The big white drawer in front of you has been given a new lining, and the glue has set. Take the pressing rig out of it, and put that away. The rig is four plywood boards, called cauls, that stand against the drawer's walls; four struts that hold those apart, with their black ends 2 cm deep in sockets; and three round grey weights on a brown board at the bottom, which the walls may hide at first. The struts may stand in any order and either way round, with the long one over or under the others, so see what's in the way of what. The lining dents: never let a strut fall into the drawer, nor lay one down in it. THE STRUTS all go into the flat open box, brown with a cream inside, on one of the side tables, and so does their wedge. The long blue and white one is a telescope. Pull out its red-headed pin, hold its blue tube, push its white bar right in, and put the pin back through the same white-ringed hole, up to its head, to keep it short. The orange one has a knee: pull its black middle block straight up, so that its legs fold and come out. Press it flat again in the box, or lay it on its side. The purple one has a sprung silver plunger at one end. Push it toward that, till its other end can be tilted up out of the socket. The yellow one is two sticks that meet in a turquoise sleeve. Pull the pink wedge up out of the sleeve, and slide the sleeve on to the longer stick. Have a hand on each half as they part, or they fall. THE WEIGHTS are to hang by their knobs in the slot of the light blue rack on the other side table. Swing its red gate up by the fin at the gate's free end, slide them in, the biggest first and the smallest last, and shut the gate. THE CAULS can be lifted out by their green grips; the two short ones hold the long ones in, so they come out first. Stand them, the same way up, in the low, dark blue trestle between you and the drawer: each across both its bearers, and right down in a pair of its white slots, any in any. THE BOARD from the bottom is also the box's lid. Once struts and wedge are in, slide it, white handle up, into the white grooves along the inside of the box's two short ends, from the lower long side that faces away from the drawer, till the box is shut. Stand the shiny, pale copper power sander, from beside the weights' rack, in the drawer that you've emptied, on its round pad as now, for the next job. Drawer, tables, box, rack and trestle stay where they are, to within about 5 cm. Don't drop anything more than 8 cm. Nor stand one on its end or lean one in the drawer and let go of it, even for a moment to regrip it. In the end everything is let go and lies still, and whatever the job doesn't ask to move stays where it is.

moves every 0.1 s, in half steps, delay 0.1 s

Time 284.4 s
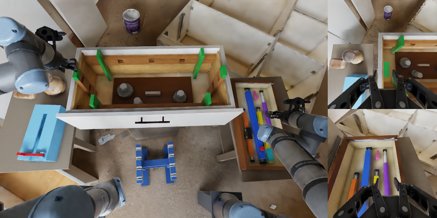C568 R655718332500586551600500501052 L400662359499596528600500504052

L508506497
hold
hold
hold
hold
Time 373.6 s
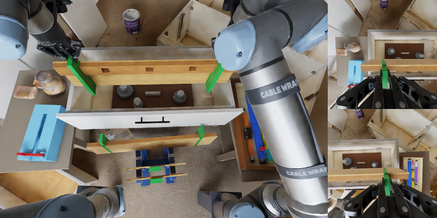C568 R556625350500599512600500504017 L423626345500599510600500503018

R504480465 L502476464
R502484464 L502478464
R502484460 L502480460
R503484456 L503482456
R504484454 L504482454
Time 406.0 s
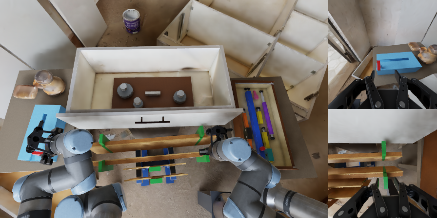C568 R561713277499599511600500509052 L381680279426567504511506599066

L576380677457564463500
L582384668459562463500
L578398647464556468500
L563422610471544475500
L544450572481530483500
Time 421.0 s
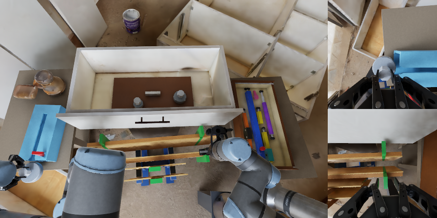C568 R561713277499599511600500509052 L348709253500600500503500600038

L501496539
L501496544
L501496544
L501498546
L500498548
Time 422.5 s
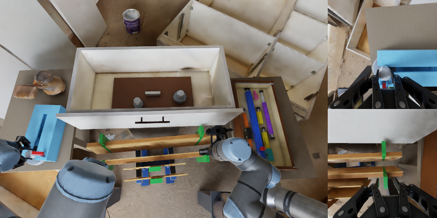C568 R561713277499599511600500509052 L349709273500600500503500600038

L498498551
L498498551
L498498551
L499498549
L499498549
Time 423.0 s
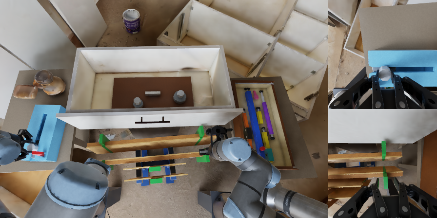C568 R561713277499599511600500509052 L349709281500600500503500600038

L499498549
L500498552
L500498552
L500498552
L500500552
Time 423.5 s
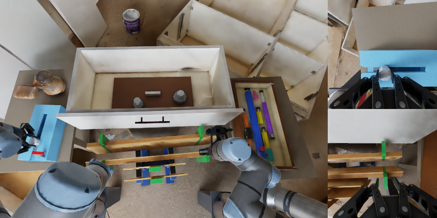C568 R561713277499599511600500509052 L349709288500600500503500600038

L498500551
L499500549
L499498549
L499498549
L498498551
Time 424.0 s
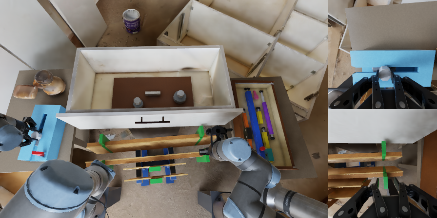C568 R561713277499599511600500509052 L349709296500600500503500600038

L500498552
L500498552
L500498552
L500498552
L498498551
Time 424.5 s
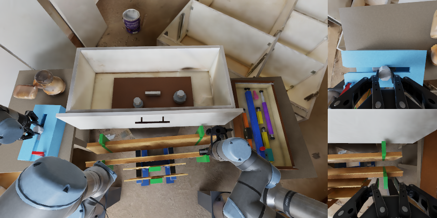C568 R561713277499599511600500509052 L349709303500600500503500600038

L498498551
L498498551
L498498551
L500498552
L500498552
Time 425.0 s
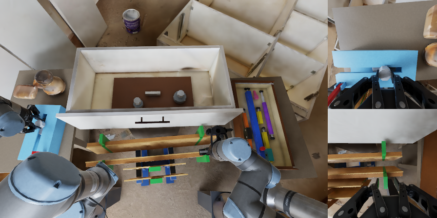C568 R561713277499599511600500509052 L349709310500600500503500600038

L500498552
L500498552
L499498549
L499498539
L499500530
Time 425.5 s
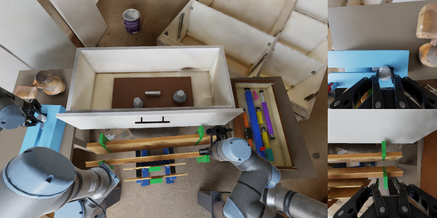C568 R561713277499599511600500509052 L349709317500600500503500600038

L500502522
L499504517
L500504515
L499504513500500500514
L499502508500500500509
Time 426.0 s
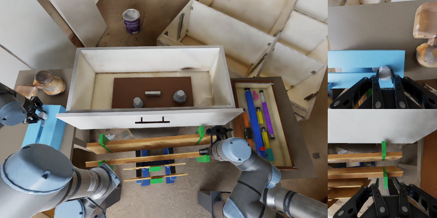C568 R561713277499599511600500509052 L349710321500600500503500600038

L498500506500500500509
L498500504499500502509
L499498502499500502507
hold
hold
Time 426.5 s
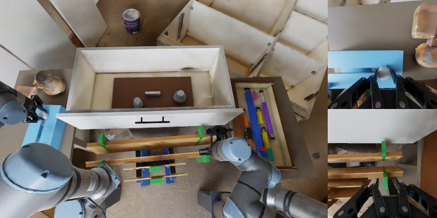C568 R561713277499599511600500509052 L349710322500600500503500600046

hold
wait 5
L500488500
L500476500
L500466500
L498458499
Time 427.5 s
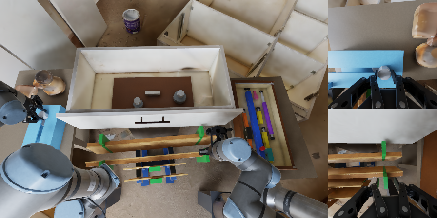C568 R561713277499599511600500509052 L349710322500600499503501600046

L500454500502500501520
L500452500500500500520
L500450500500500500520
L497460501500500500520
L497472501500500500508
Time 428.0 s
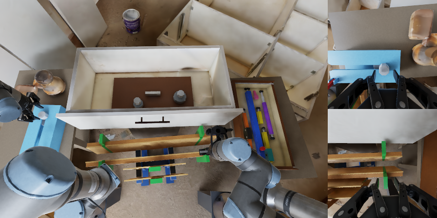C568 R561713277499599511600500509052 L349703322500600499503501600058

L498484499
L500490500
L500494500
hold
hold
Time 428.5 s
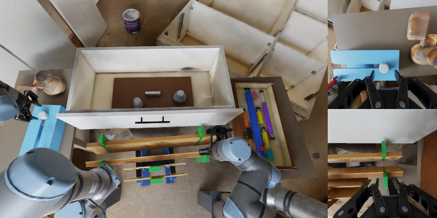C568 R561713277499599511600500509052 L349700322500600499503501600066

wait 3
L517484518500512500500
L563434563500544500500
L634368616500586500500
L629376607500580500500
L696326629500610500500
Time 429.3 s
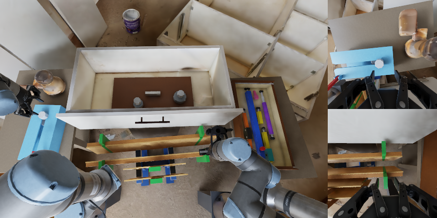C568 R561713277499599511600500509052 L355693328500600500518500598066

L658366594500586500500
L710332594498606499500
L666372564498582499500
L693356556498592499500
L672374539498580499500
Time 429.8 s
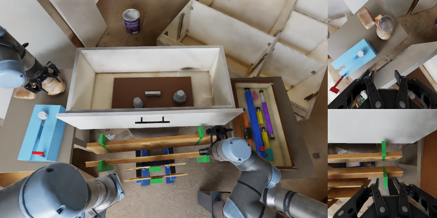C568 R561713277499599511600500509052 L382670344500600500563500578066

L631406524498560499500
L588438513500540500500
L550468505500522500500
L524486504500510500500
L513494501
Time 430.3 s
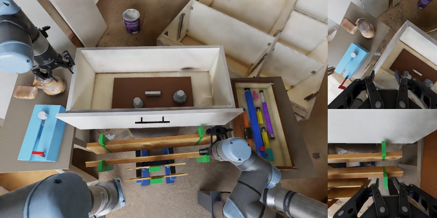C568 R561713277499599511600500509052 L399657348500600500582500557066

L506498500
hold
hold
hold
hold
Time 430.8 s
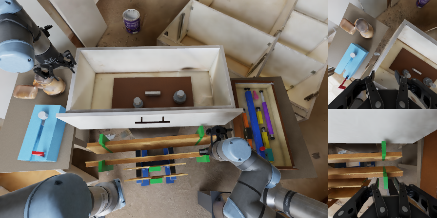C568 R561713277499599511600500509052 L401656348500600500583500555066

hold
L511506509500506500500
L546520534500524500500
L604542569500550500500
L678568604500582500500
L759598627500610500500
L726586602500594500500
L786608599500612500500
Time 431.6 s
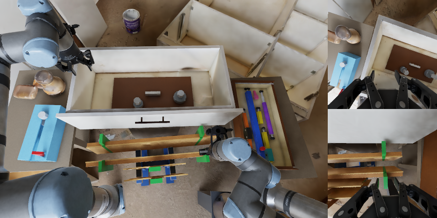C568 R561713277499599511600500509052 L419663359500600500596500529066

L720582565500582500500
L786608556500602500500
L723584536500578500500
L792612521500600500500
L728588510500578500500
